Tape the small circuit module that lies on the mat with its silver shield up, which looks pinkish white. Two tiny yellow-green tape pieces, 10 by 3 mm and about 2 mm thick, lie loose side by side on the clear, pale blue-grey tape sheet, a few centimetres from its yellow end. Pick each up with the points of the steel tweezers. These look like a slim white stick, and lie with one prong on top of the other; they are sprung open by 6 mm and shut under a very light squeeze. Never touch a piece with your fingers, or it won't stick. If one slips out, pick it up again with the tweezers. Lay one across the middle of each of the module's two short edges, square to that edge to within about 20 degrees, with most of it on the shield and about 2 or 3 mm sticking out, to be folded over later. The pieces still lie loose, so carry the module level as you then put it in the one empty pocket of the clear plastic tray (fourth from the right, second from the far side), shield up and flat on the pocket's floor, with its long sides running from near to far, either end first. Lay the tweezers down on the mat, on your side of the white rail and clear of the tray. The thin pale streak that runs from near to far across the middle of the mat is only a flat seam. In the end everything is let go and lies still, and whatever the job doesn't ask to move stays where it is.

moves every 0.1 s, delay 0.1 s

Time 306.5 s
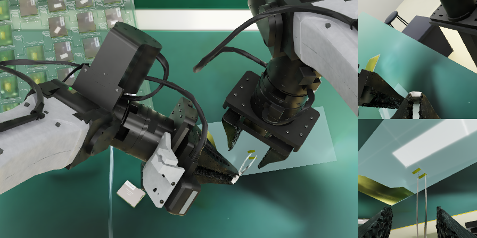C570 R526700312479592468584500445043 L522686302589534470455561435009

L499500506
L500500504
L500500503
L500500502
hold
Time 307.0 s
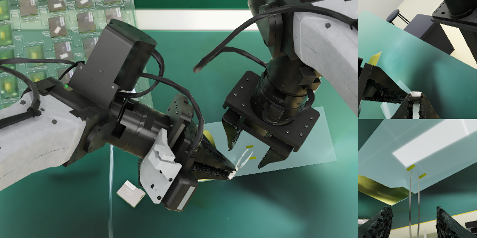C570 R526700312479592468584500445043 L521686303590534472456561434009

hold
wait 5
L503499499
L505499498501501500492
L505499498
L505500498
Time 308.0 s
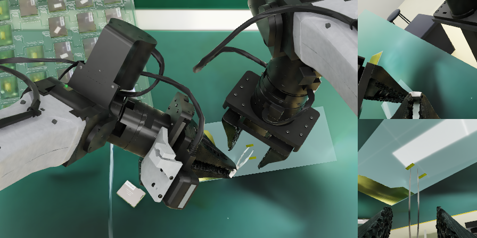C570 R526700312479592468584500445043 L521686303590534472456561434009

L505500499
L505499499
L505499499
L504499499502502500492
L504499499
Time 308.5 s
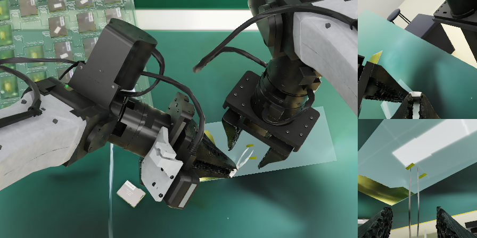C570 R526700312479592468584500445043 L522686303590534472456560433009

L504499499
L503499498
hold
hold
hold
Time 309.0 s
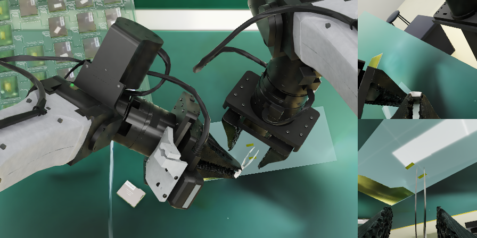C570 R526700312479592468584500445043 L523686303589534471456562435009

hold
hold
hold
hold
hold
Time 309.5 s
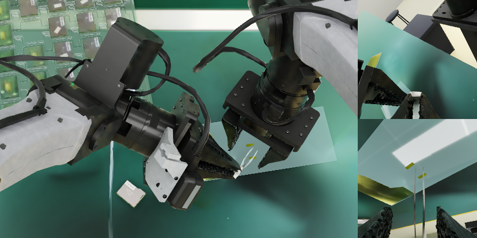C570 R526700312479592468584500445043 L522686303589535471455561435009

L500500500
L500501501
hold
L499501501
L498501503499499500492
L497501505
L497501506499498500492
L497501506
L496502507499497500492
L495502508499497500492
L495502509500497500492
L495502508
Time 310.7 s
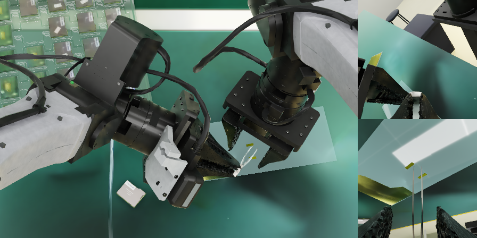C570 R526700312479592468584500445043 L522686304589535472456561435009

L496502507
L496502506
L497502506
L497502506
L497502506
L497501505
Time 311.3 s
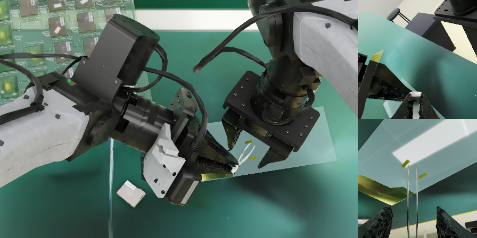C570 R526700312479592468584500445043 L522686305590535473456561434009

L499500503
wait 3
R499500501
R499500502
R498501504 L500499502
R498501506 L500500502500499499492
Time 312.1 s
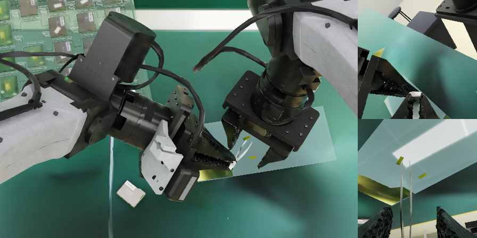C570 R526700312479592468584500446043 L521686306590535474457561434009

R498501507 L500500503
R497500508 L500500503
R497500508 L500500504
R497501507 L500500505
R497501506 L500499506500499499492
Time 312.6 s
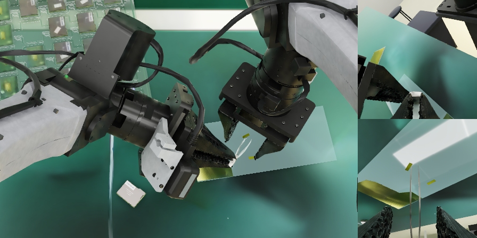C570 R525701316479593468584500446043 L521686307590535474457561434009

R498501506 L499500505
R498500505 L499500503
R498500504 L499500503500499499492
L499499502
L499499502
